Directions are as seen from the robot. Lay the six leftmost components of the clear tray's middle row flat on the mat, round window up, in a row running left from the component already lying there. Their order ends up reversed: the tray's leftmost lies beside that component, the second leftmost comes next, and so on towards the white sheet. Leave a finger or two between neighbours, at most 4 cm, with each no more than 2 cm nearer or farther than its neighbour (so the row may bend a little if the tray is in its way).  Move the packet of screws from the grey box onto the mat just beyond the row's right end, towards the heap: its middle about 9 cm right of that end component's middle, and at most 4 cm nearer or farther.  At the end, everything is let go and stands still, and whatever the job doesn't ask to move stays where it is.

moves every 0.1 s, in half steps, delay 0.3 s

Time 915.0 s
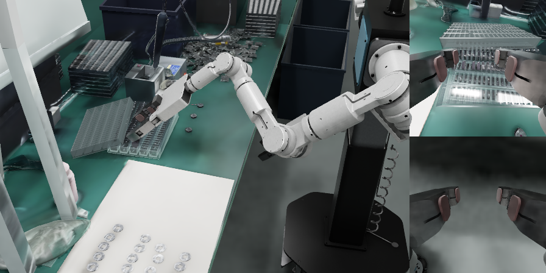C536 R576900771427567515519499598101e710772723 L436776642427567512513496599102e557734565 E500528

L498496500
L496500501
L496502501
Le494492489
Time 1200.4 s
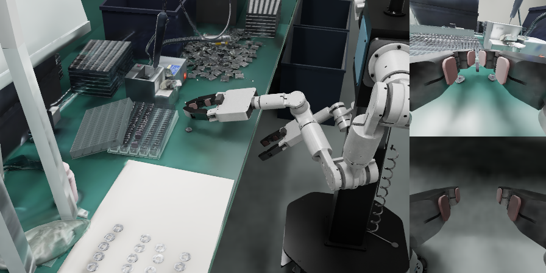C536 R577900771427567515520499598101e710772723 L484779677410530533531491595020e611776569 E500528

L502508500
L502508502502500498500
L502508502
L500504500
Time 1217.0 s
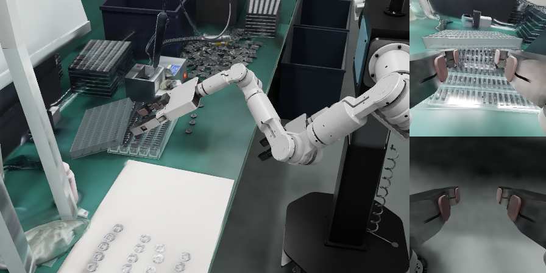C536 R576900771427567515519499598101e710772723 L438776652418555515515495599102e565745568 E500528

L494486501
L494484501
L500488500
L504494499
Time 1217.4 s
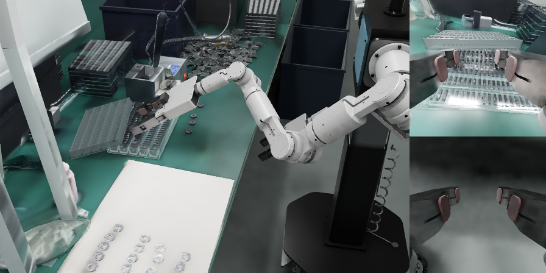C536 R576900771427567515519499598101e710772723 L437774652418556515514495599102e565744569 E500528

L506496501
L506498501
L506498501
L504498499
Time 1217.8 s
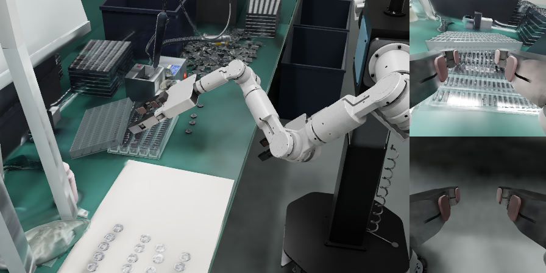C536 R576900771427567515519499598101e710772723 L437773651418556514514495599102e564743569 E500528

L504496499
L504498499
L504500499
L504500499
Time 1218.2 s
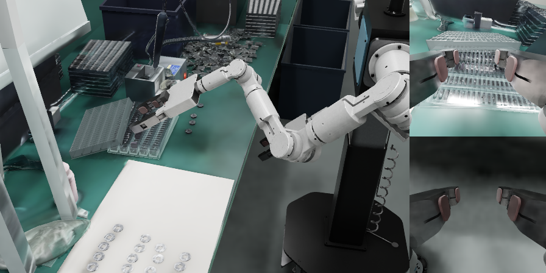C536 R576900771427567515519499598101e710772723 L439773652419556514514495599102e564743569 E500528

L504498499
L506498499
L506500499
L504500499
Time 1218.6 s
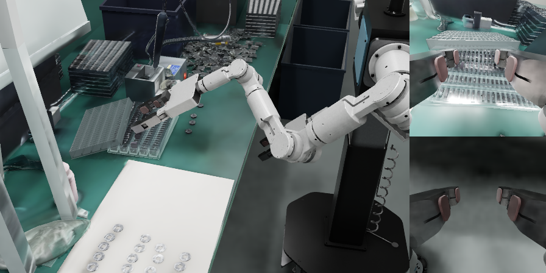C536 R576900771427567515519499598101e710772723 L440773652419556514514495599102e565744569 E500528

hold
hold
hold
hold
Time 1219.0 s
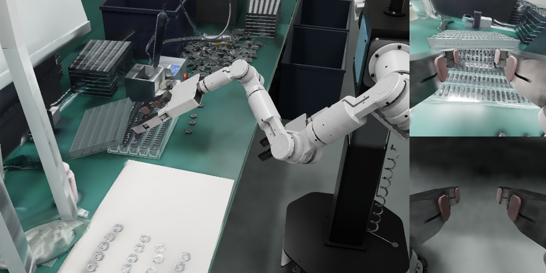C536 R576900771427567515519499598101e710772723 L440773652419556514514495599102e565744568 E500528

L500502502
L500504502
L500504500
L500504500
L500506502
L500504500
L500504500
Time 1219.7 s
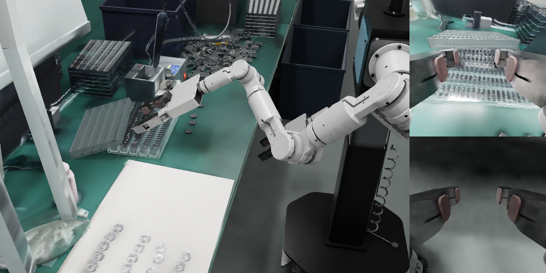C536 R576900771427567515519499598101e710772723 L441774652419556514514495599102e565745568 E500528

L500504500
L500504500
L500506500
hold
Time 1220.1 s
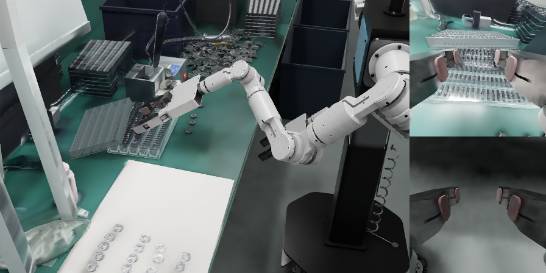C536 R576900771427567515519499598101e710772723 L441774652419556515514495599102e566745568 E500528

L500502500
L500504500
hold
hold
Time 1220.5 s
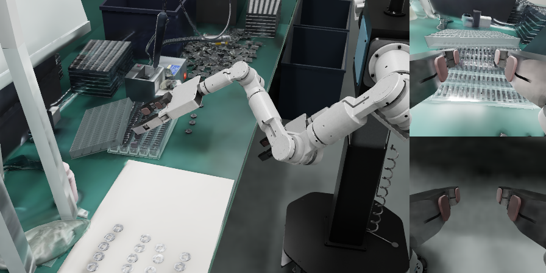C536 R576900771427567515519499598101e710772723 L440775652418556515514495599102e566745568 E500528

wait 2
L498502498500500498500
L496504499499500494500
L494502501499500494500
L494500501499498494500
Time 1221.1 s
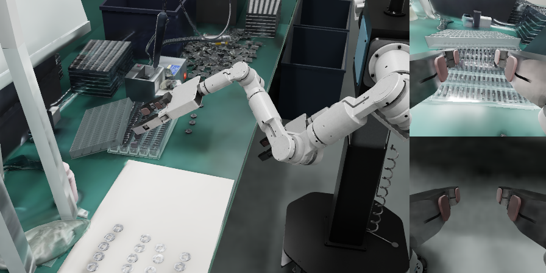C536 R576900771427567515519499598101e710772723 L440775652418556515515496599102e565745569 E500528

L496500501
L496500503499500494500
L496502501499500494500e482474500
L494498501501500494500e481474498
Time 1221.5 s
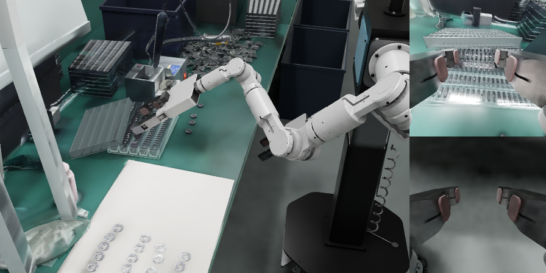C536 R576900771427567515519499598101e710772723 L439775652421559514514496599102e563741570 E500528

L494500499
L496500501
L498504500
L496504501
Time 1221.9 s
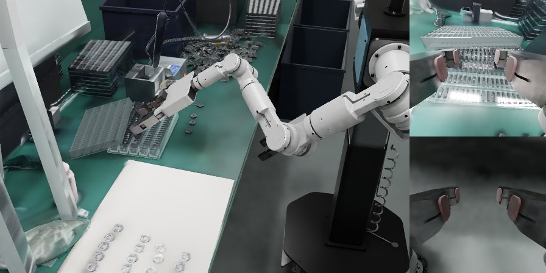C536 R576900771427567515519499598101e710772723 L438775653423563514514496599102e561737571 E500528

hold
hold
L502500500
L504498499
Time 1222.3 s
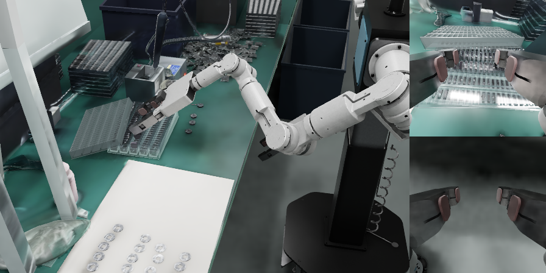C536 R576900771427567515519499598101e710772723 L438776653423563514514496599102e561737571 E500528

hold
hold
L500502502
L498504500
Le493494493
Le493494493
L500498498
L502498500
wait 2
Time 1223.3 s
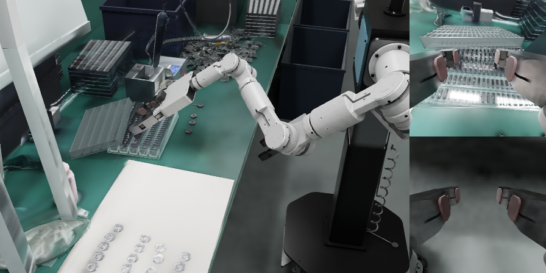C536 R576900771427567515519499598101e710772723 L438776653423563514514496599102e560736570 E500528

L500502500
L498504500
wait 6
L500500500
L502498500
L498494500
L494492501
L492488502
L492486502
L492484502
L494486501
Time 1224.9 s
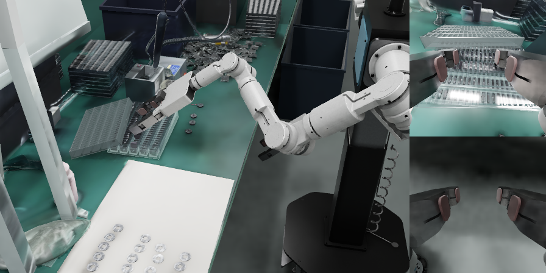C536 R576900771427567515519499598101e710772723 L437775653424563514514495599102e560735571 E500528

L500490500
L504494499498500502500
L506496501
L506498501501500504500
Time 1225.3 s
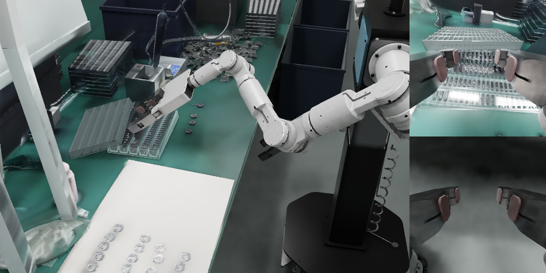C536 R576900771427567515519499598101e710772723 L436774652424564513513495599102e559734571 E500528

L504498499
L506500499
L504498501
L504498499
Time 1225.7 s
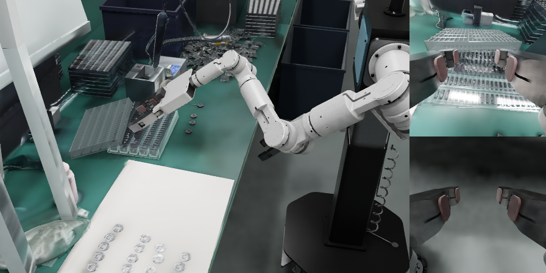C536 R576900771427567515519499598101e710772723 L438773652423562513513496599102e560735571 E500528

hold
L502500500501502504500
L504500499
L506504497
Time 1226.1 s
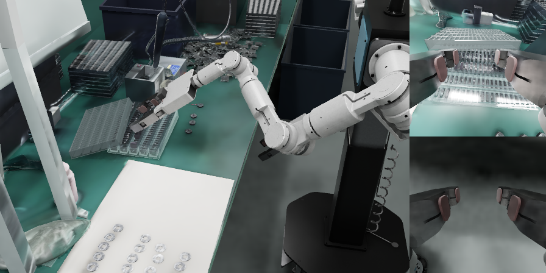C536 R576900771427567515519499598101e710772723 L438773652423562513513496599102e560736570 E500528

L506500499500500502500
L504500501
L504502499498500502500
hold
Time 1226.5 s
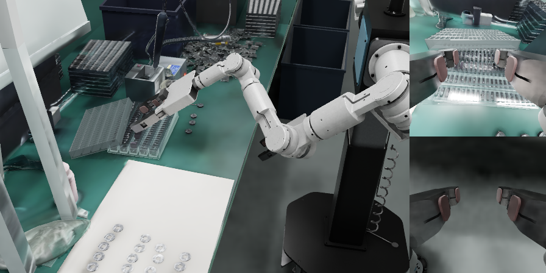C536 R576900771427567515519499598101e710772723 L439773652421560514514495599102e561738569 E500528

hold
hold
hold
L500502500
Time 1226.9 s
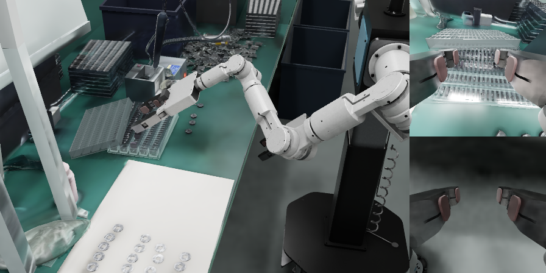C536 R576900771427567515519499598101e710772723 L440773652421560514514496599102e561739569 E500528

L500504502
L500504500
L500504500
L500506500
L500506500
L500504500
L500504500e509510504
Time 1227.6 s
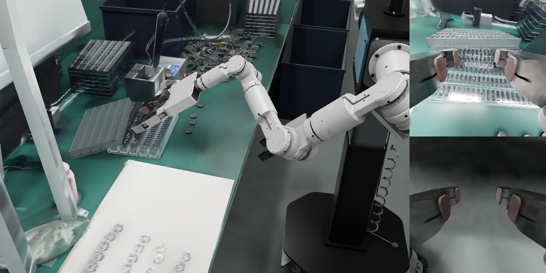C536 R576900771427567515519499598101e710772723 L440774652421559514514496599102e562740569 E500528

L500506500e509510504
L500508502
L500504500
L500502500
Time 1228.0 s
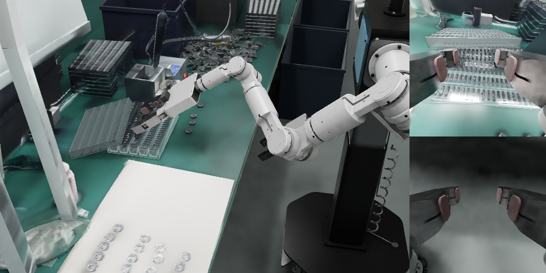C536 R576900771427567515519499598101e710772723 L440775652421559514514496599102e562740569 E500528

L500504500
hold
hold
hold
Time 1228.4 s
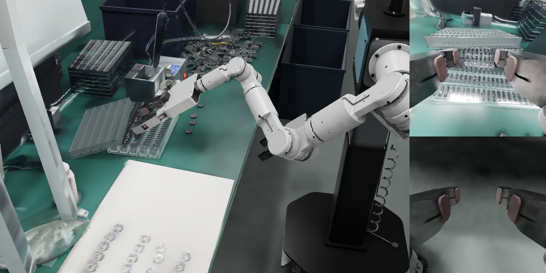C536 R576900771427567515519499598101e710772723 L440775652420559514514496599102e563741569 E500528

hold
L502496502500500502500
L502492502501500504500
L500492502501500506500
L501492504
L502500502
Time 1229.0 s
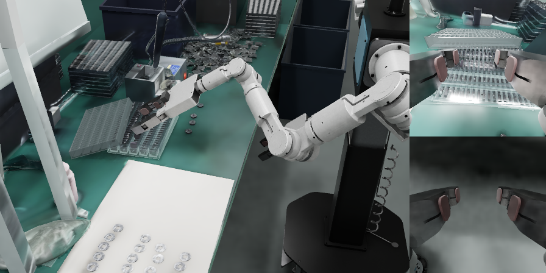C536 R576900771427567515519499598101e710772723 L440775652420558513514496599102e563742569 E500528

L500502502
L500504500
Le509510502
L500504500e509510504
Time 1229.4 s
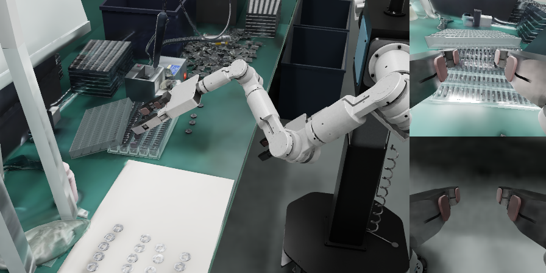C536 R576900771427567515519499598101e710772723 L440775652419557514514496599102e564743569 E500528

L500506502
L500506500
hold
hold
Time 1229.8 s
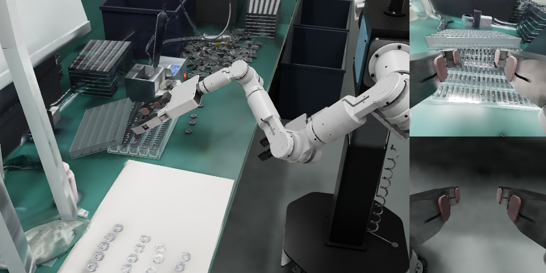C536 R576900771427567515519499598101e710772723 L440775653418556514514496599102e565744569 E500528

L500502500
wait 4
L498502500
L498504500
L498502500
L496502501
L496502501
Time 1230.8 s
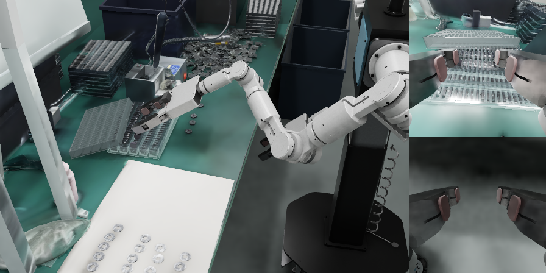C536 R576900771427567515519499598101e710772723 L440775653418556514515497599102e565744569 E500528

L496502501
hold
L498502500
L496502499
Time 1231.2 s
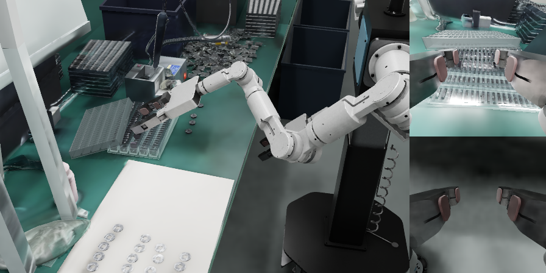C536 R576900771427567515519499598101e710772723 L439775653418556514515497599102e565744569 E500528

L496502499
L498504500
L498504500
hold
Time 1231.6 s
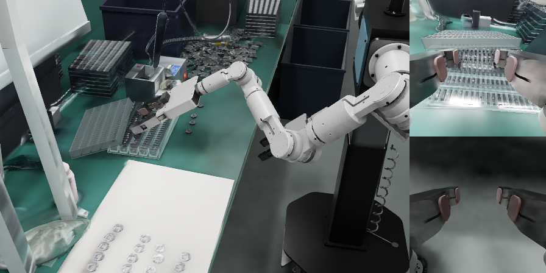C536 R576900771427567515519499598101e710772723 L438776653418556514515497599102e565743569 E500528

hold
L502498500
L504498499
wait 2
L498502500
